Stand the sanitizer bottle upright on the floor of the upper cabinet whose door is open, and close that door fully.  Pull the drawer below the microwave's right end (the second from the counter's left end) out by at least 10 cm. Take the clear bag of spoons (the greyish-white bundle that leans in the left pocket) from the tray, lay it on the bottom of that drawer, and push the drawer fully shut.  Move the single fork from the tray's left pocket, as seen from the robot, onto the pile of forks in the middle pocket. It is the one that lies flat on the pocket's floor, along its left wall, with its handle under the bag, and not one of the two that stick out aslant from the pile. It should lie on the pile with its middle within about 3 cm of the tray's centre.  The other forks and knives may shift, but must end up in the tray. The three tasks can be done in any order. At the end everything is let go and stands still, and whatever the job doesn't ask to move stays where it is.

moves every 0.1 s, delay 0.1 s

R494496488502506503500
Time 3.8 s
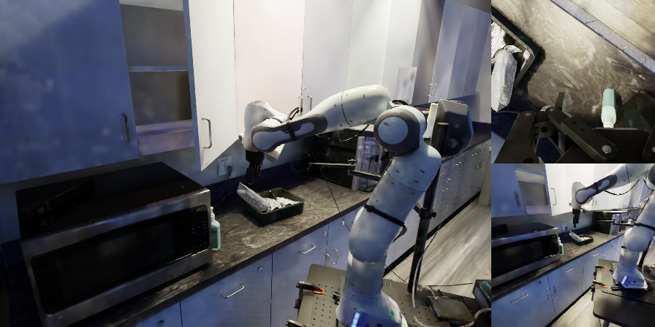C519 R511622534500597523469521407087e608543449

R489493475504513506500
R481488457506521510500
R478484445508527512500
R478481438510530514500
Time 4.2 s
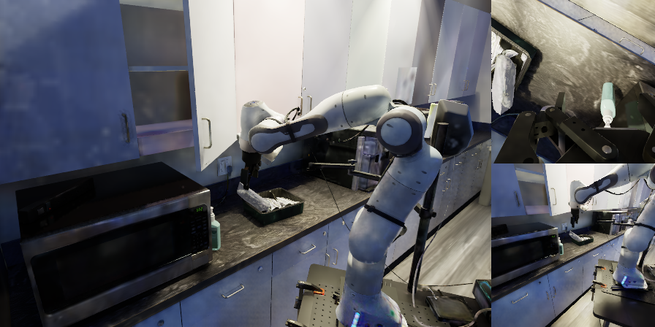C519 R508621530499597524459521411087e609543448

R479479438511532515500
R481480439511533515500
R482480441511534515500
R484481443511535515500
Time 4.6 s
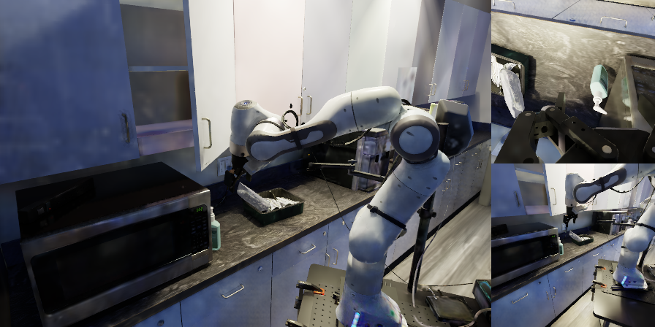C519 R496615507494594535429520433087e612544441

R484481444511535514500
R481479446512535514500
R477476448512535514500
R465472455514534513500
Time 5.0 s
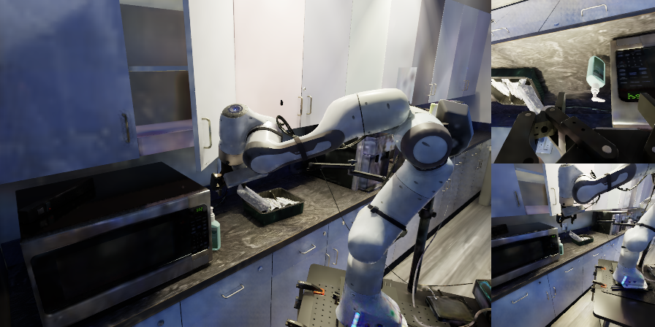C519 R490610488494588547408513463087e611544435

R454471462515533512500
R435470479518530510500
R420470493520527508500
R409472511520522505500
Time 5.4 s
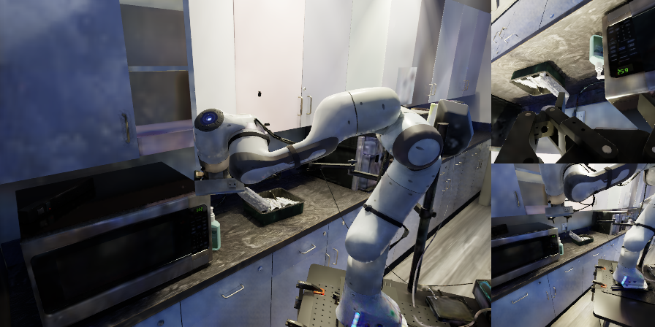C519 R479601476500575566400505494087e598544435

R402476522517519503500
R401482530515517501500
R402491531514516499500
R414497538513515499500
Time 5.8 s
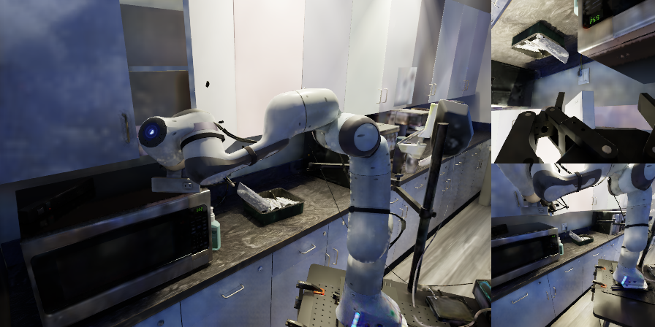C519 R455588482508554584400501508087e566550451

R428492546513514500500
R461484559508512501500
R489480569504509500500
R511482568501506499500
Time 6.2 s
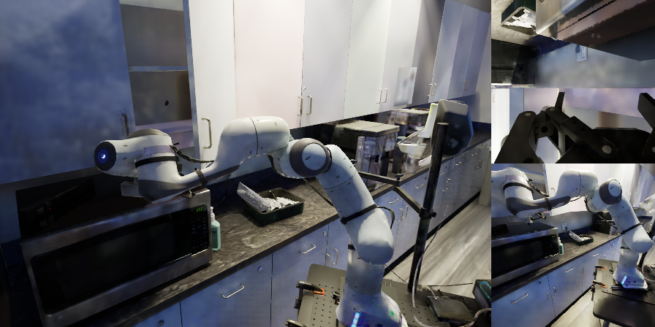C519 R435589494516540590402499517087e540568454

R519482565
R523486547501499498500
R528490531502498498500
R533493513502497497500
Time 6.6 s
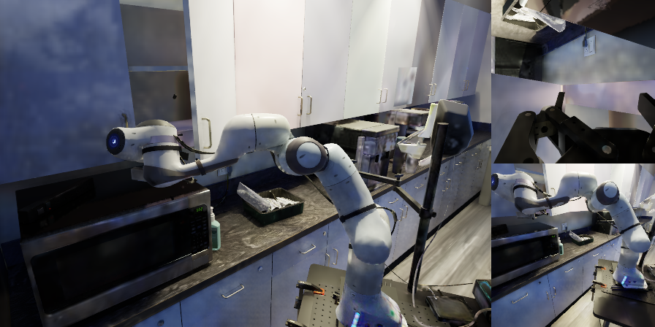C519 R439585516522539589403498525087e542567460

R537495501502497498500
R550497494502498499500
R564498492
R578498493
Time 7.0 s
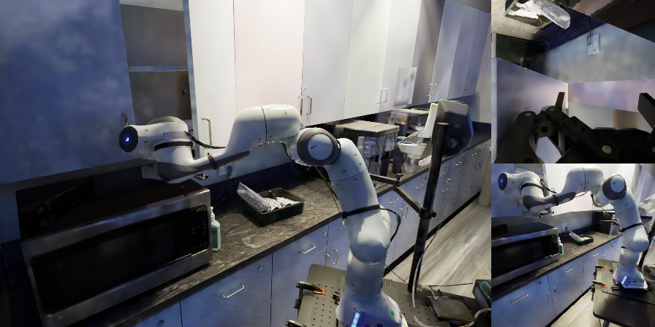C519 R446584517522539589403500524087e549561461

R593498494
R601498499503500499500
R606498503503501499500
R608498510504501499500
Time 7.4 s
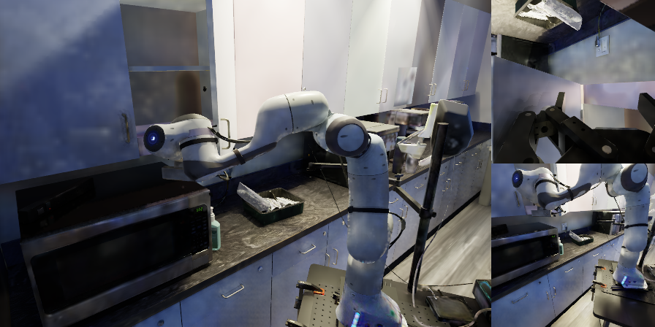C519 R465584514520540589402500522087e570548454

R608499515503502499500
R606500520503502499500
R604501523
R600502527
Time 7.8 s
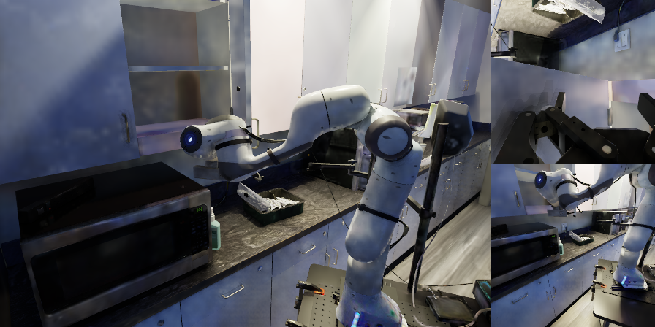C519 R491583517522538590403499525087e593543442

R596502530500500499500
R593503534
R590503537499500499500
R584503541
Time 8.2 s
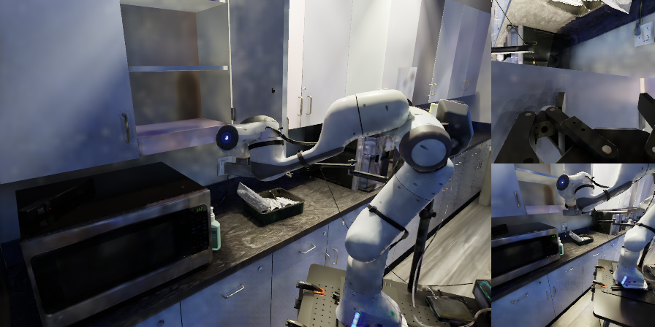C519 R515583526524537590404499526087e613546432

R579502543500500499500
R568502541
R559502538
R543502528
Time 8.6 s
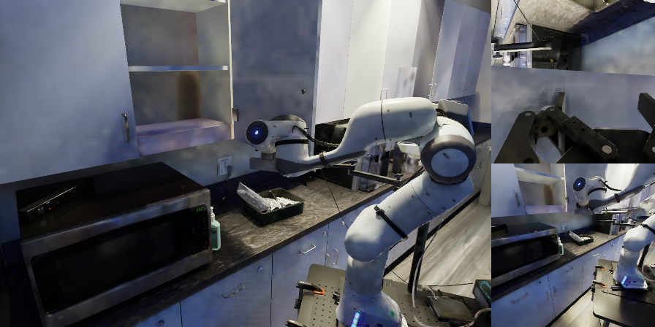C519 R536583538526538589404498529087e626550425

R531501520
R518500510
R510499504
R505498501
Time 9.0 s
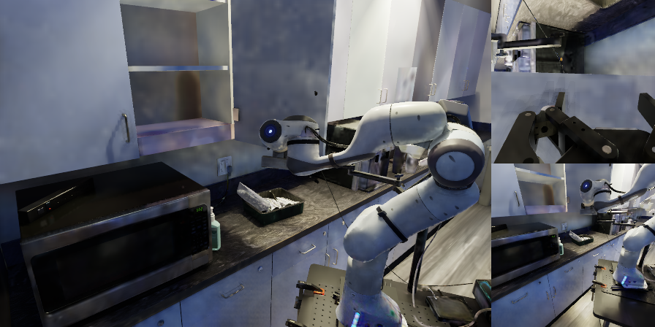C519 R545584544526538589404498529087e630553423

R504498501
R503498502
R503498502
R504499501
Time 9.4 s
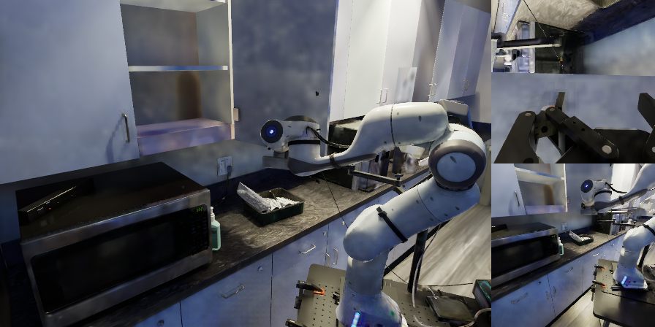C519 R545584544526538589404499528087e630553423

R504499501
R502499500
hold
hold
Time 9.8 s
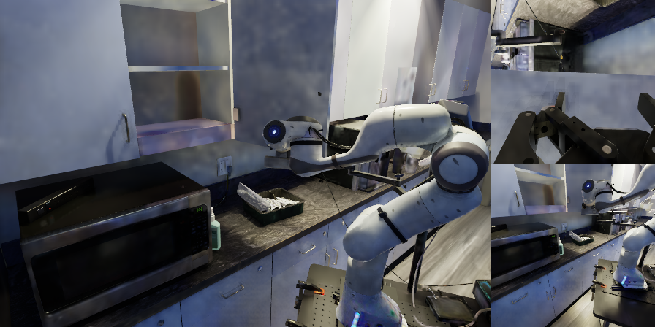C519 R546583544525537589404500527087e631554421

hold
hold
R490512493494499498500
R481523486487496496500
R470538477478493494500
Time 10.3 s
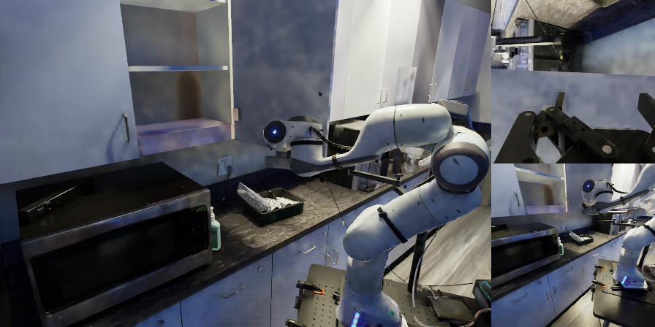C519 R546584544524539589403501526087e632554422

R461547472472490493500
R458547474468489492500
R459545480466488491500
R461543484464488490500
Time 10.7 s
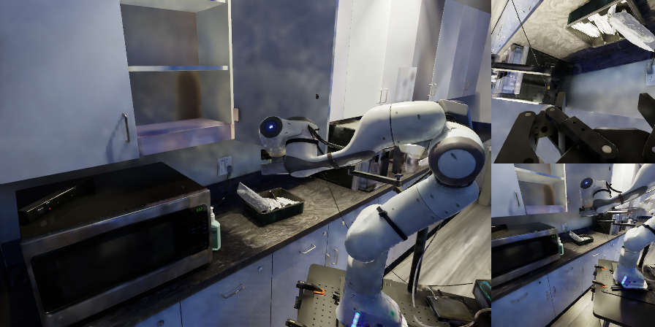C519 R539596537519556581402511516087e631553425

R462542486464488490500
R462542486464489489495
R461542485464489489495
R462542484464489488495
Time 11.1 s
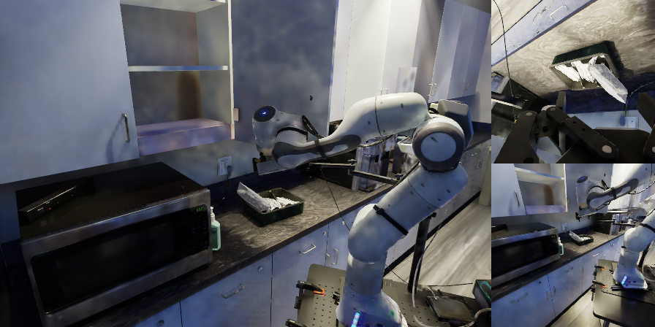C519 R529610533514581557402521494084e624547437

R462542483464489487500
R463541483465488487500
R462540482465488487500
R462540481465488487500
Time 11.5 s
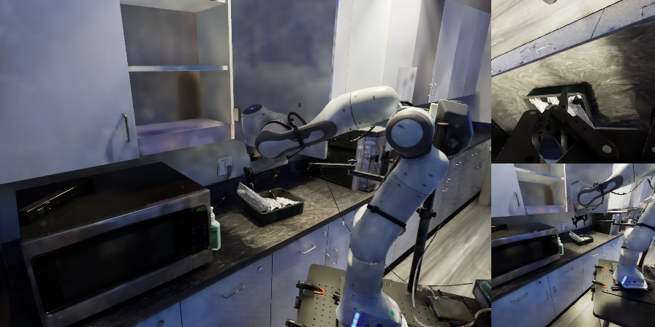C519 R521623529516595529407524473081e611543448

R462540481464488486500
R460541481465486488480
R458543481465484490480
R457544480469481497482
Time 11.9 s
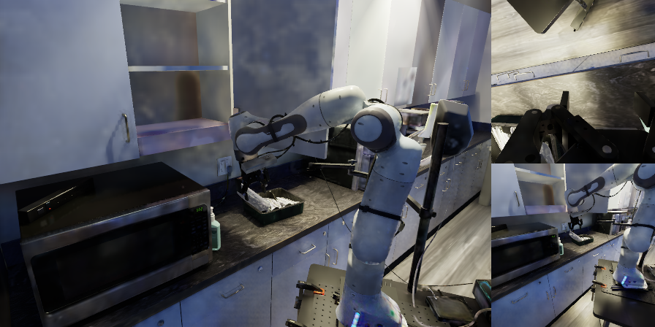C519 R512635525521598498414518453074e594543458

R457545480472479504492
R462540481480479513500
R467534483486480520500
R474527485493483526500
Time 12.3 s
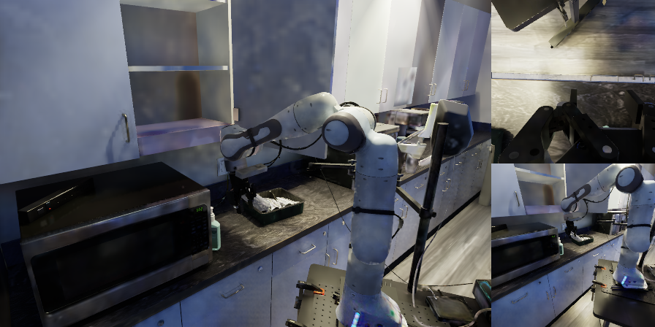C519 R501649522517596479426499433061e579546464

R481522483496485530500
R487519480498486532500
R491517478499487533500
R492516477500487534500
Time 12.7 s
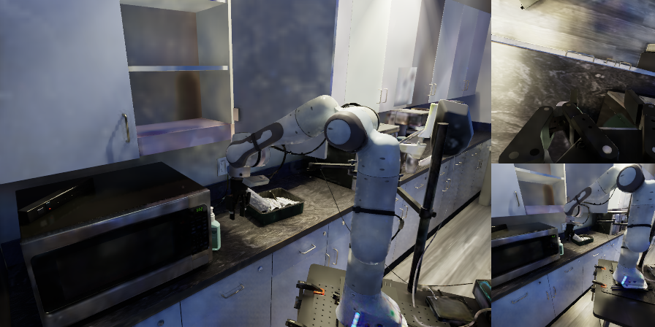C519 R493656523491597479443477421061e582545464

R492516477501487534500
R492516480503488533500
R490515484505489533500
R487512490508492532500
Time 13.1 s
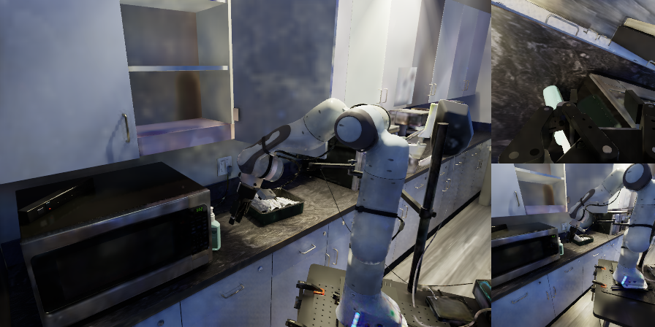C519 R490661521463591479462465415061e588544462

R484509496511494532500
R482504504515497530500
R479501511518500529500
R477498519521503528500
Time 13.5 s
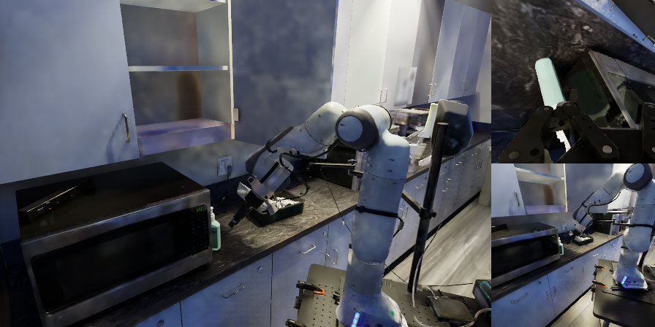C519 R487664524433574488480467408061e588544462

R475497524522505527500
R474497527522507525500
R473495528522507524500
R474495525519505522500
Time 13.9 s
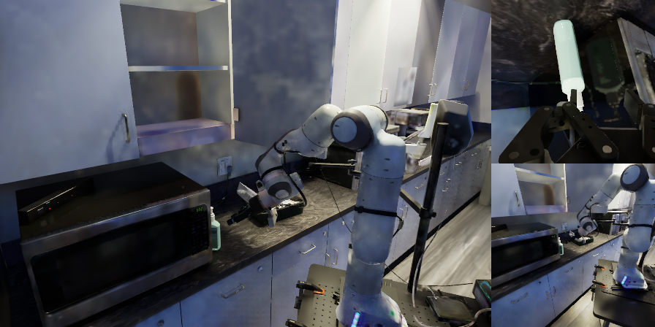C519 R484663532417554509480485403061e586545464

R476494524516504519500
R479495519512503516500
R481495514509503513500
R483495508505502509500
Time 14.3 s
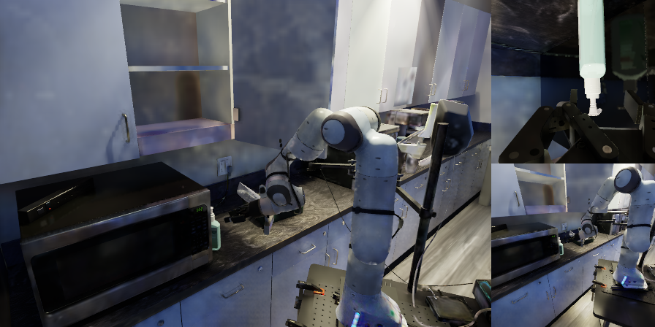C519 R481662539410538521476498403061e581546467

R485495503503500506500
R486494500501500505500
R487493500501500505500
R487493500500500505500
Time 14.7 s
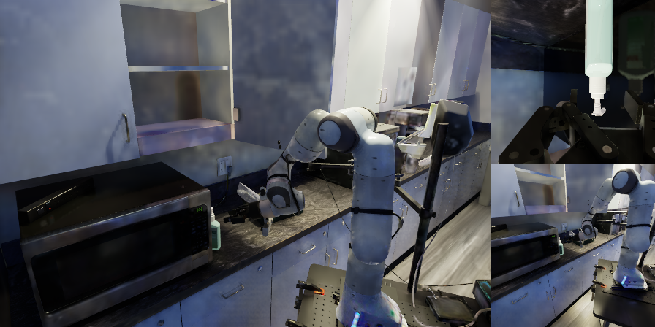C519 R480663541409535523475501403061e579547468

R487493499500499505500
R489496499500499504500
R491499500
R494501500
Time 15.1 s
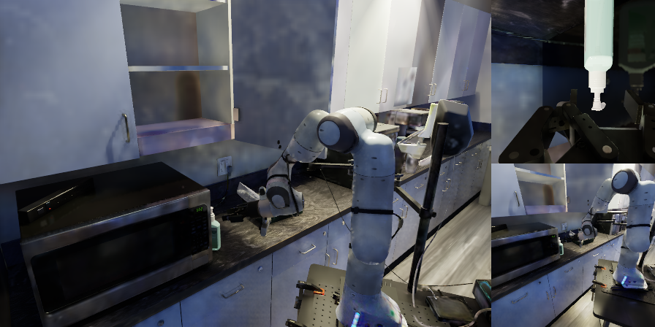C519 R478661541408531523476500403061e579547468

R496501499
R498501498
R499500498
hold
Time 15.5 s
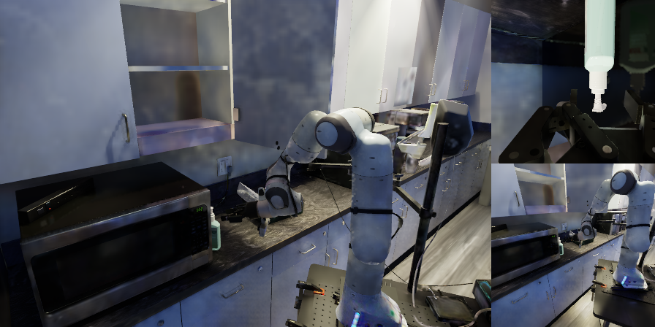C519 R477661541408531523476500403061e577548468

hold
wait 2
R485504501
R470509504
R459513505
